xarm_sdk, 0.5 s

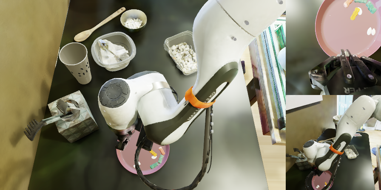R 611 317 37, -2 -1 -100, 21 98 -1, 11. Camera 537 537 817, 4 -45 -89, -100 -8 0
arm.set_servo_cartesian([610.8, 317.1, 36.6, -179.3, -1.2, 167.8])
arm.set_gripper_position(101)

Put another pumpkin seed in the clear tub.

arm.set_servo_cartesian([564.2, 245.1, 83.1, -179.9, -0.9, 174.7])
arm.set_gripper_position(0)
